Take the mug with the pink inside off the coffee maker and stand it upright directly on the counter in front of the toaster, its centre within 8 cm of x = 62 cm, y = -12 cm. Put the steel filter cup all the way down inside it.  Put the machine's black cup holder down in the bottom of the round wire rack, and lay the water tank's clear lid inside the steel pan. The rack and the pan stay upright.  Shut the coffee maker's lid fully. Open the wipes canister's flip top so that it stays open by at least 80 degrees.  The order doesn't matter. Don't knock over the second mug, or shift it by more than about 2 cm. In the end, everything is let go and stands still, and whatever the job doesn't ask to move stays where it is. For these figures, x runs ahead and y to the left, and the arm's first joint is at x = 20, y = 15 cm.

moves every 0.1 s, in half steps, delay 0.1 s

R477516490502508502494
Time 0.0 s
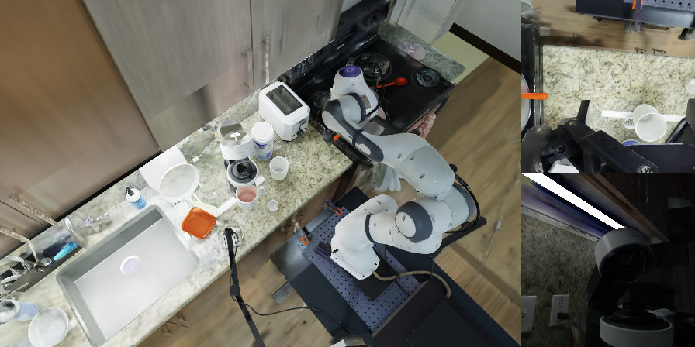C562 R574781438507600494429500430088e614711331

R454532477506516502494
R436544469508520503500
R425550461510524503494
R423550457510526505494
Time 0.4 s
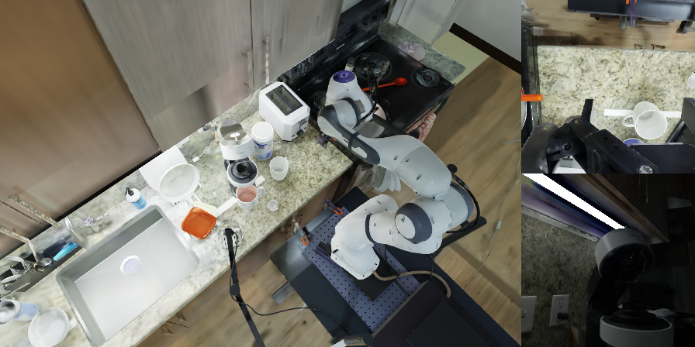C562 R567786435507600495424502435081e614711330

R427548457511526507495
R427548457513528507494
R429548457513528507494
R429546457513528507494
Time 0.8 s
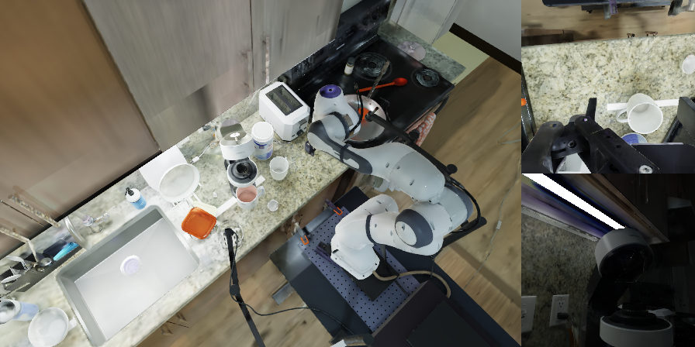C562 R557793431505600499417503444073e613711328

R429546457513528507495
R429548457513528507494
R431546457511528507500
R431548457510528505494
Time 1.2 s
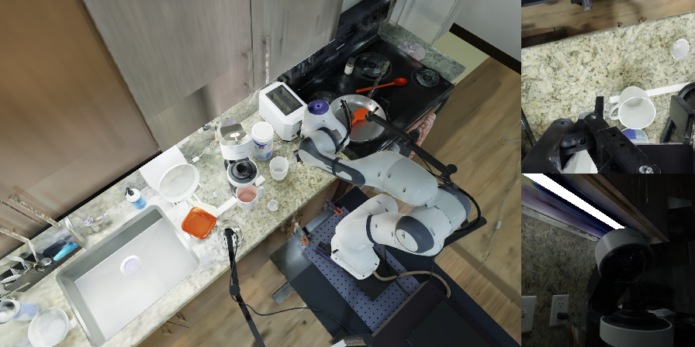C562 R546801425503600503411504455064e612712327

R431548459510528505494
R431548461510528505500
R429550463510528505494
R427552463508528505494
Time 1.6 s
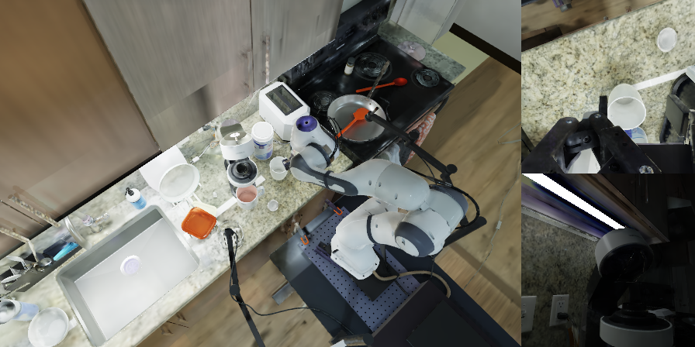C562 R534809419502600509405505468056e610711326

R427552465508528505500
R425552465508528505495
R425554465506528506495
R425552465506526506500
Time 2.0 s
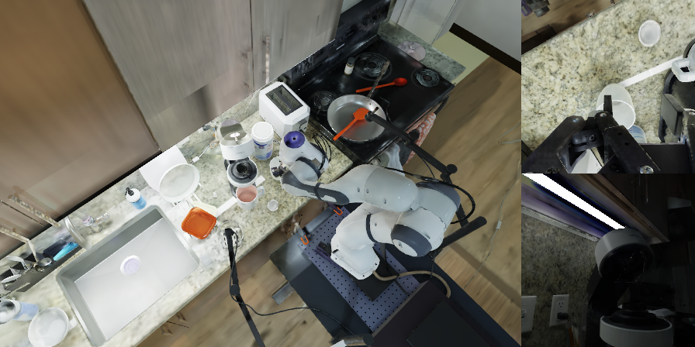C562 R525815414501599514402504479048e606710327

R425554463506528506494
R425554463506528506494
R429552467506526504500
R448538480504520504500
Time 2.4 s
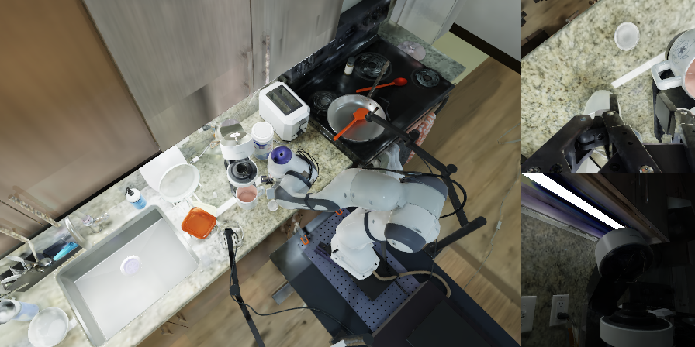C562 R513824407501598519400502493040e599708331

R455530489504518502494
R460522497504516502494
R460518499504514502500
R464518499504512502500
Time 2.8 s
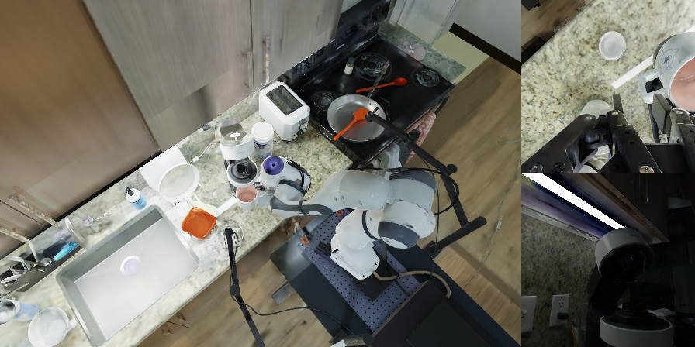C562 R507829404501598520400501501034e594707334

R468514500504510500500
R472512500504510500500
R474510502502508500500
R476508502502508500500
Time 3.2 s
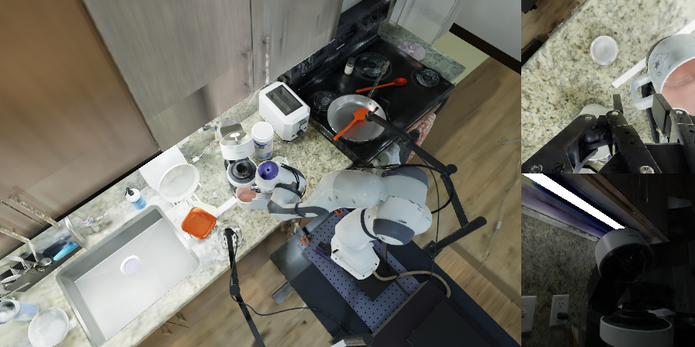C562 R504831402501598521400500505034e591707336

R478508504502508500500
R478508504504508500500
R482504505504506500500
R486502505
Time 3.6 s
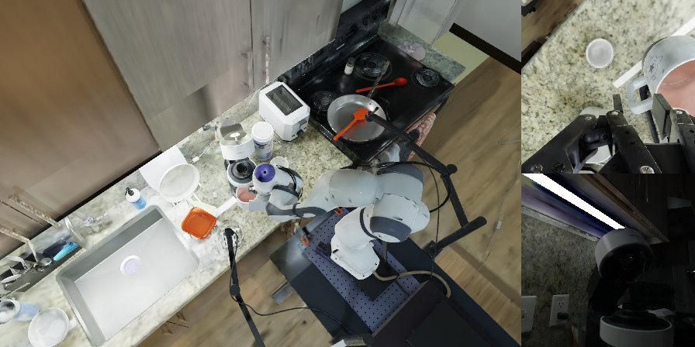C562 R502833401502598522400500508034e589706338

R490500507
R493498509
R493496509
R493496509
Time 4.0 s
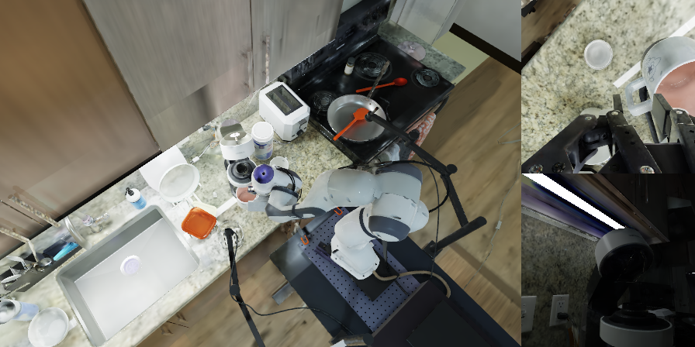C562 R501833401502597522400500508034e588706338

R494498506
R496500504
hold
hold
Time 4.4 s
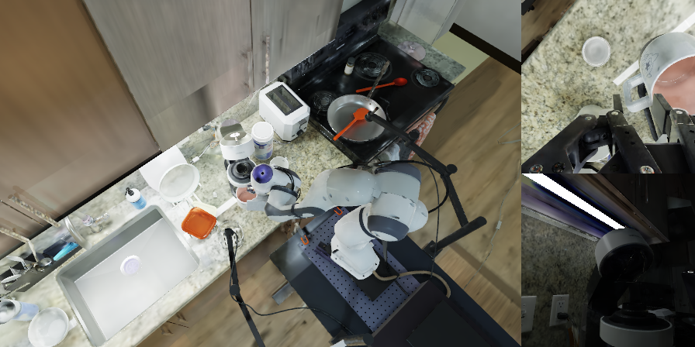C562 R501832402502597523400500509034e587706339

hold
hold
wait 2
R484520507510500499500
R469540514520498499500
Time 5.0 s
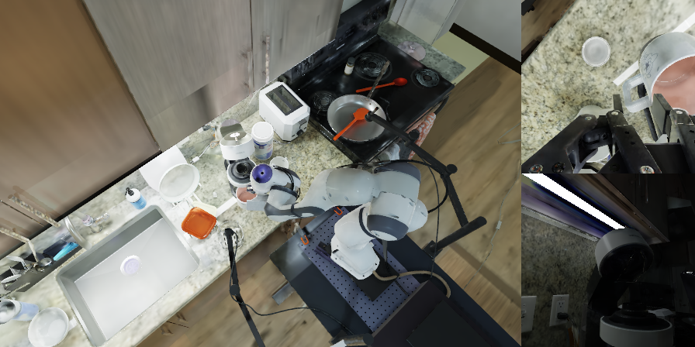C562 R500833403502597524400500509034e586706340

R459560517522500498500
R459568513518500501500
R465556509508500501500
R472550506
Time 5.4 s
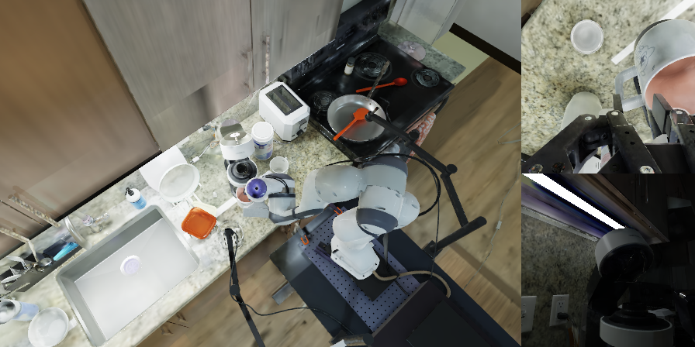C562 R497840406504593537400501508034e579707346

R480544505
R486540503
R492536501
R494530498
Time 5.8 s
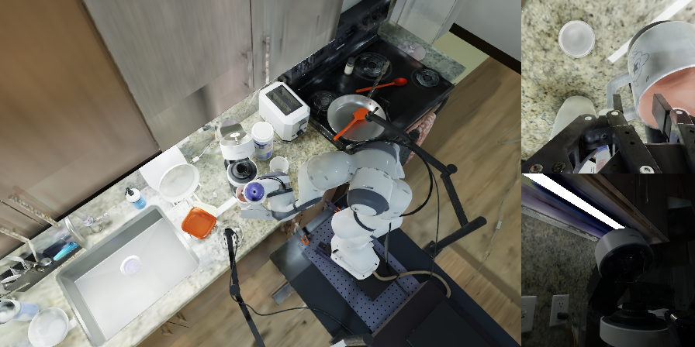C562 R494846407503592538400500508034e575707358

R498526498
R500524498
R502524500
R504524502
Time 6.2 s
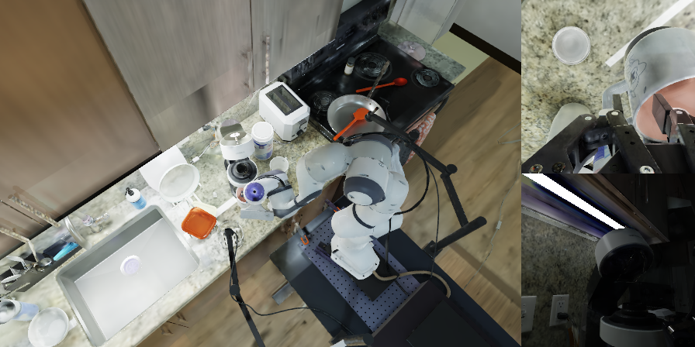C562 R493849407501593537400498508034e574708365

R506518504
R508514505
R508508505
R510506505
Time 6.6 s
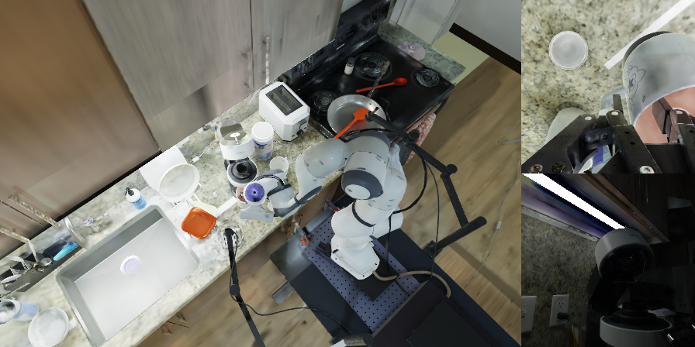C562 R492851407501593536400498508034e574709369

R510504505
R512504505
R510504503
R506502500
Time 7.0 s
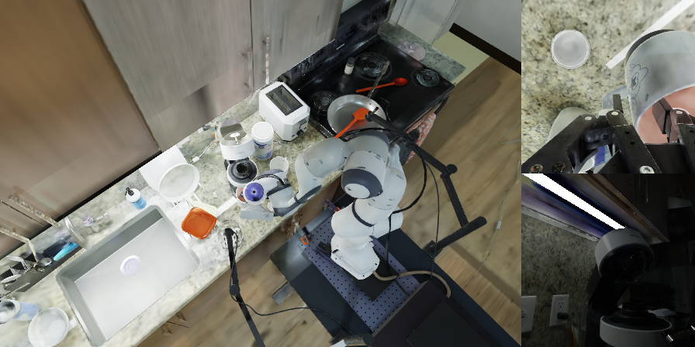C562 R493851408502593536400499508034e574709369

hold
hold
hold
hold
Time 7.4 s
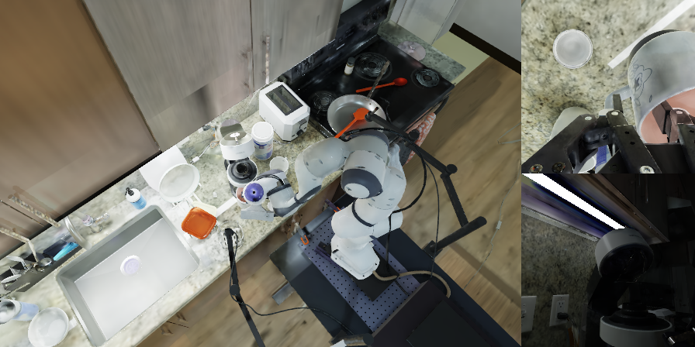C562 R494852408503593537400500508034e574709370

hold
hold
R500500500502500500466
R500500500502500500466
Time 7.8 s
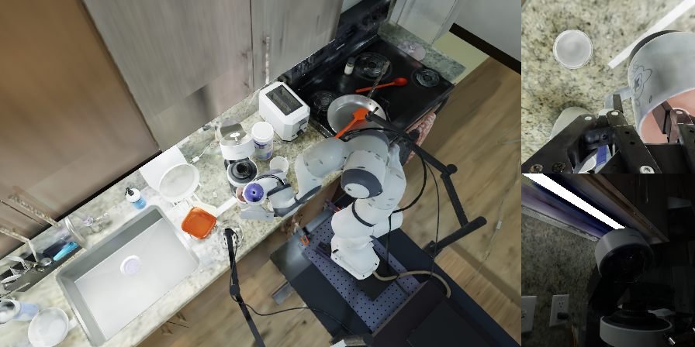C562 R494852407503593537400500508031e574709369

R500500500502500500470
R500500502502502500479
R500500502500502500489
R500500500500500502493
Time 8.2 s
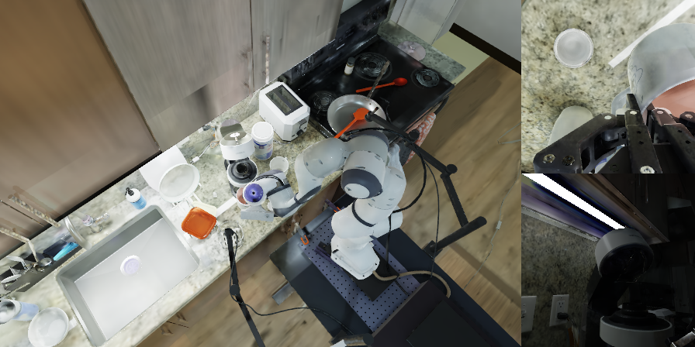C562 R494852407504593537400501508008e574709369

R500500500500500502493
R500500500500500502493
hold
hold
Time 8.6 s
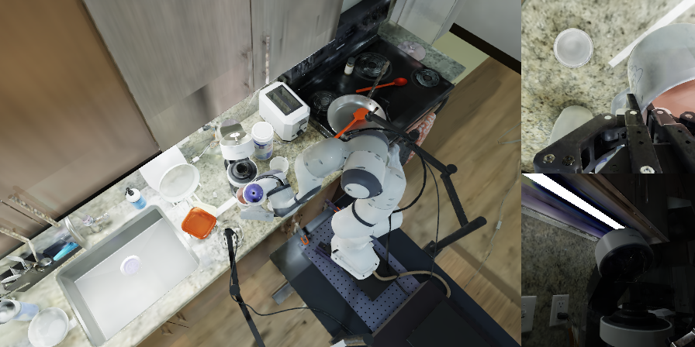C562 R494852408504593537400500508008e574709368

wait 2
R510486495
R520472493
R549470484500500500493
R575468485
R578468490508500497493
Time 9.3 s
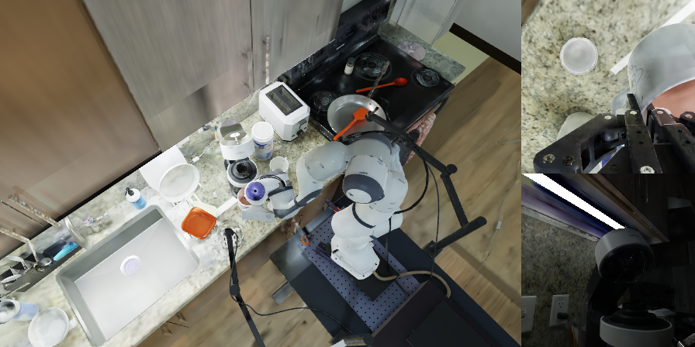C562 R498851404504595532401501510008e575708362

R589470506512506493493
R594472519511512489493
R594476527509514485493
R599480533505518480493
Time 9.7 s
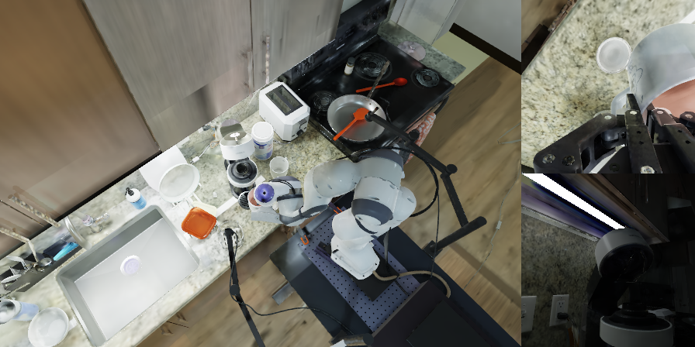C562 R511850404510593534401505516008e579706348

R601484537502522476493
R597486535500524476493
R595488535500526476493
R597490537498526476493
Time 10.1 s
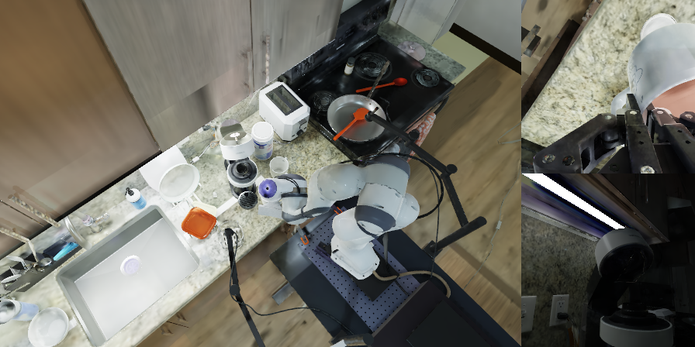C562 R523849409522592533405514526008e580706345

R597492537498528476493
R595494543498530478493
R594496545501530482493
R592498549501532484493
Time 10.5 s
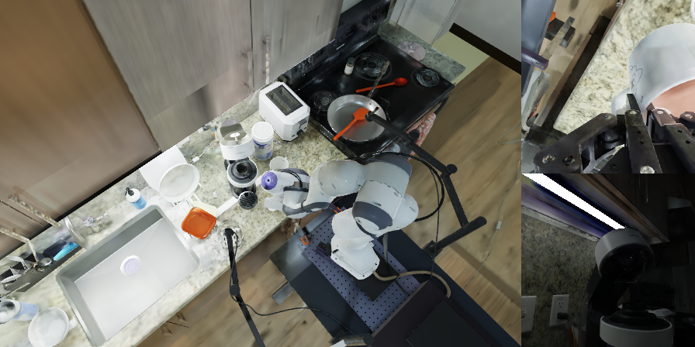C562 R537849414536589529411523539008e580706346

R569500537499524486493
R565504541499524490493
R564508548502526494493
R568508557502530494493
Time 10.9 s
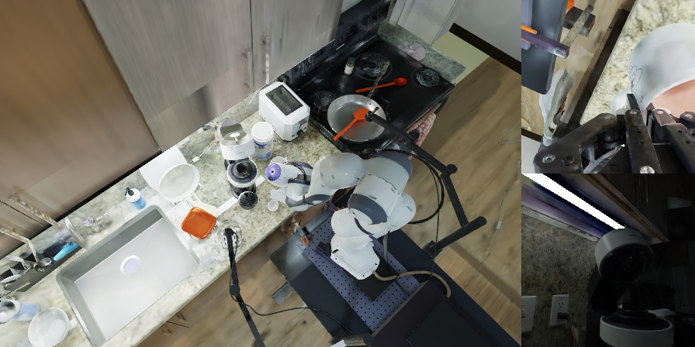C562 R548850421544586525418527551008e580706350

R554506548500524496493
R550510553500524500493
R549512561502526504493
R553514570504530506493
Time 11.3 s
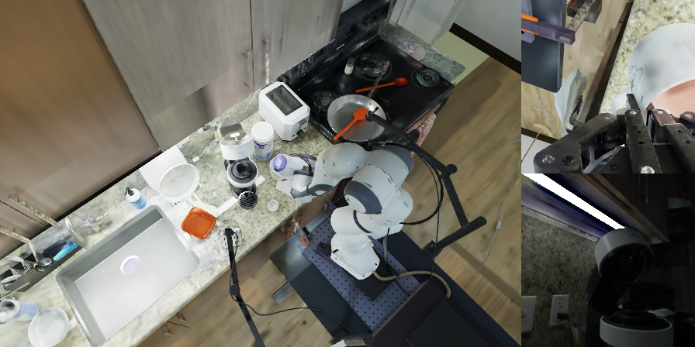C562 R559851429547586520427526563008e580706357

R538514557502522506493
R535518562505522510493
R533522568507524514493
R538524577509528517493
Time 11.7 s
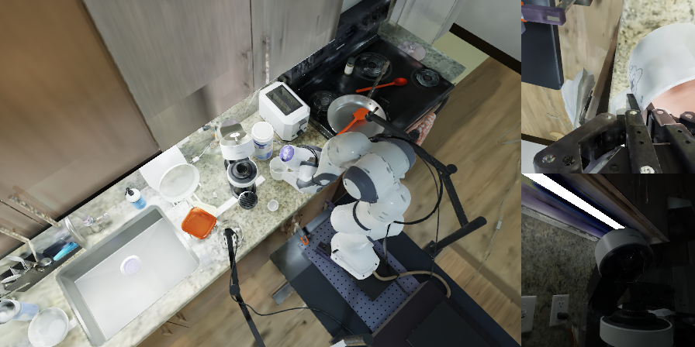C562 R566853437547586518434522572008e582706364

R528518560505520514493
R529520562505520516493
R529522568507522516493
R534522580509526517493
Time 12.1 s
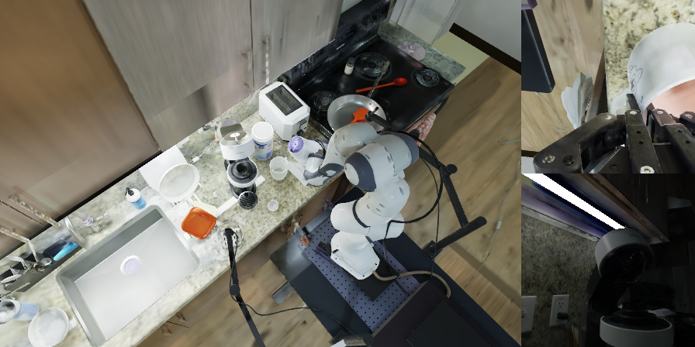C562 R572856445543589516441514580008e585708372

R540530585509528519493
R538536583509526519493
R534538576509524517493
R520532555505516514493
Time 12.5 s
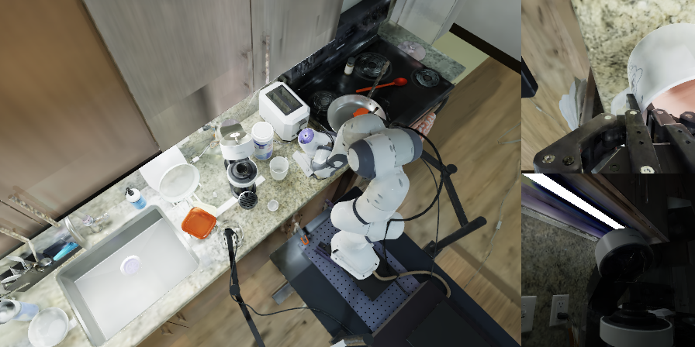C562 R580860457537591516453503588008e590710381

R505536538503510510493
R496538524502504506493
R491538517
R491536515
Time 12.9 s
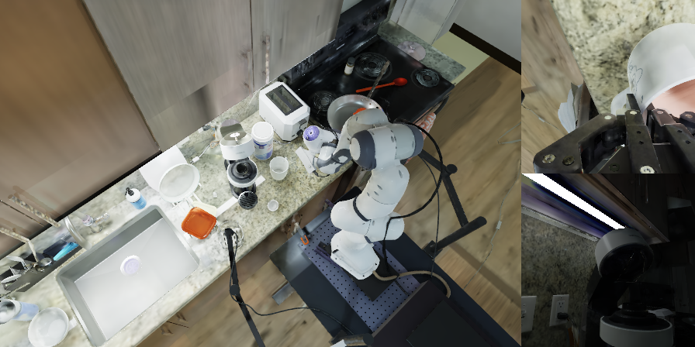C562 R581865461535592516457501590008e593713388

R491530515500502504493
R491518515
R491514515
R493514513
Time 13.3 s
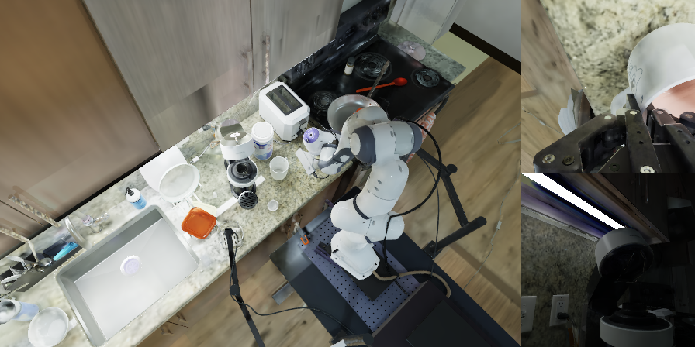C562 R581869461535593515458501591008e594715393

R493510513
R493512511
R491514511
R491512511
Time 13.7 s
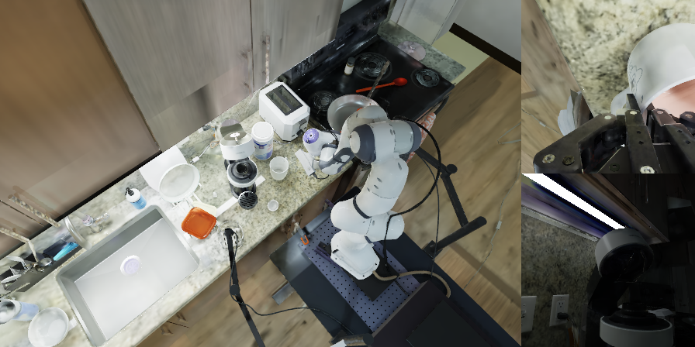C562 R582871461535593515458501591008e595716395

R491508511
R493504511
R493502509
R493502509
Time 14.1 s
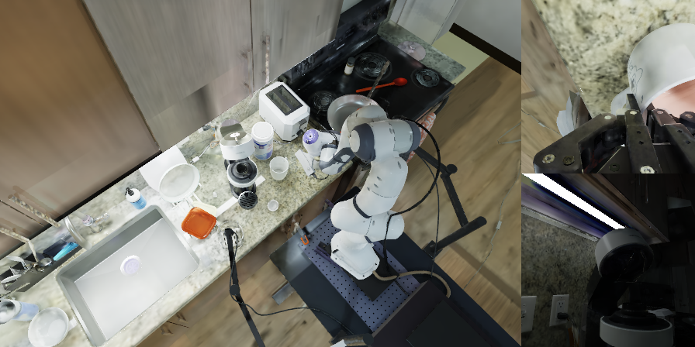C562 R581872461535593515458501591008e595717396

R492502507
R494502504
R496502502
hold
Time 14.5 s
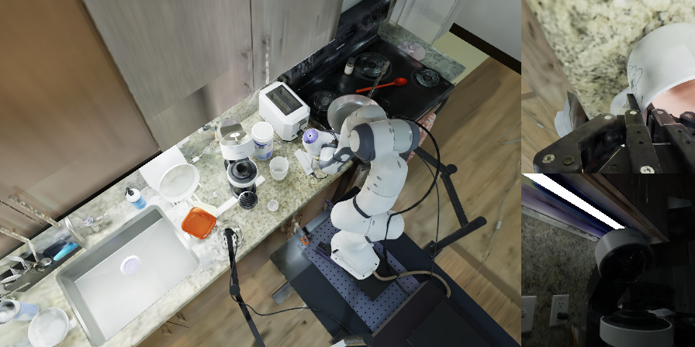C562 R581872462534593516458500591008e595717396

hold
hold
hold
R500502498500500500521
R500502498500500500521
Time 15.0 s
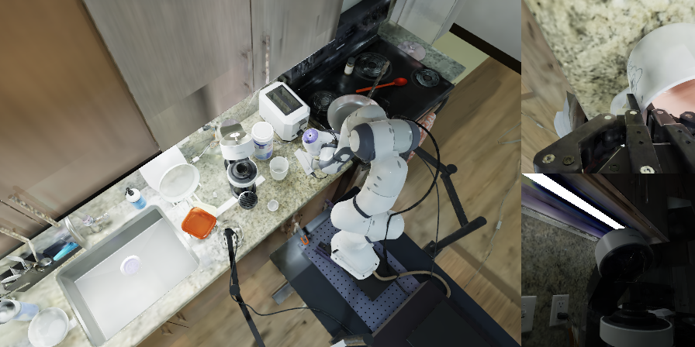C562 R580872463534593516458500591009e595717396

R500502498500500500519
R502502498500500500510
hold
hold
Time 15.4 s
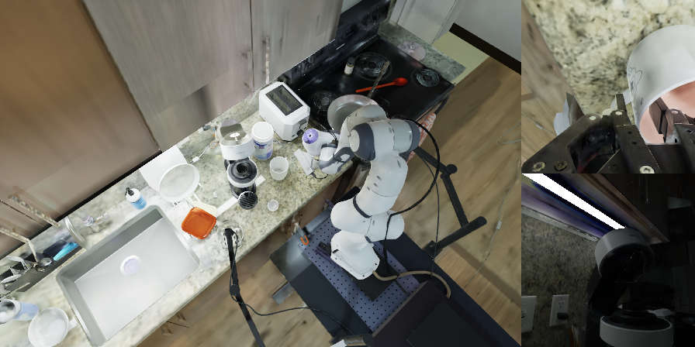C562 R580872463533593516458500591028e595717396

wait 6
R489468493
R479438487
R456414473498496498500
R441398456498492494500
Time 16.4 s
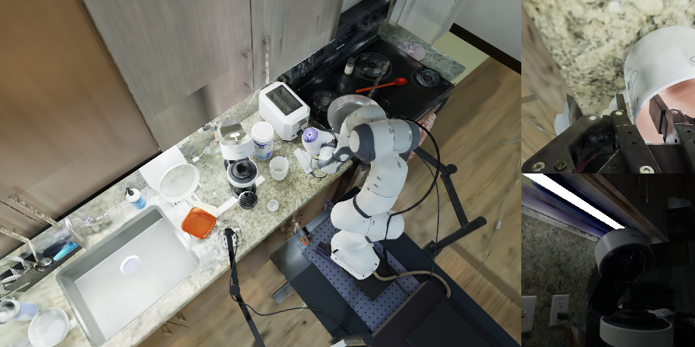C562 R577869463532594515459499591028e593715393

R435414437495486490500
R438434422493484486500
R444454420493484486500
R448472418491484491500
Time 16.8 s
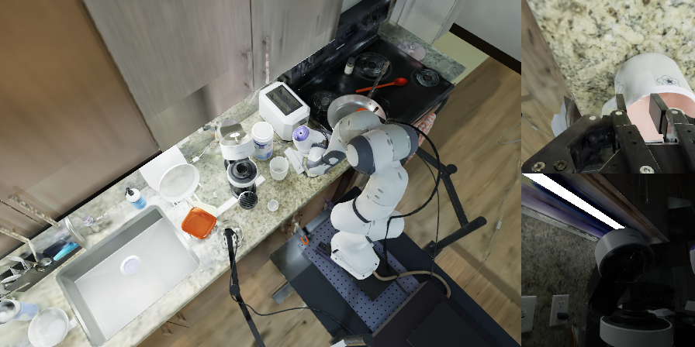C562 R564859456532593517452500588028e588711383

R450482419489484493500
R454486421488484495500
R454492421488482497505
R454494421488482501505
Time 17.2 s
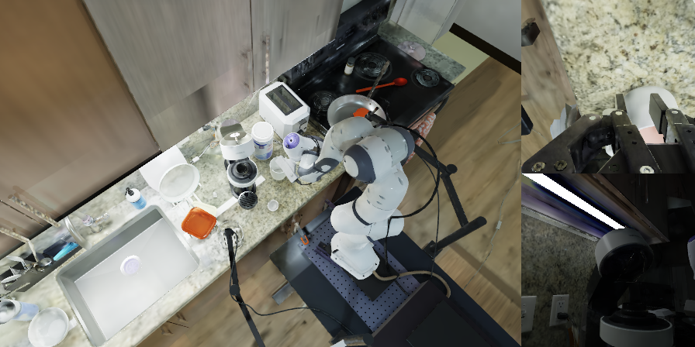C562 R553859446530594515445504584030e584709378

R452498421488480503500
R450502421488480507500
R448504420489480511500
R448506422489480511500
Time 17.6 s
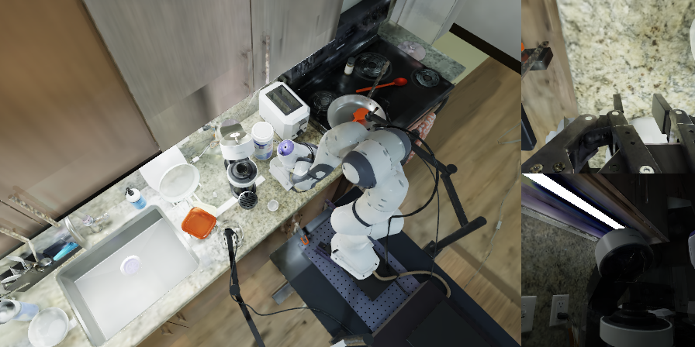C562 R543861435525596512438506578033e582709375

R450508421489480513500
R450510421491480513500
R450510423491480513500
R450512423489480513500
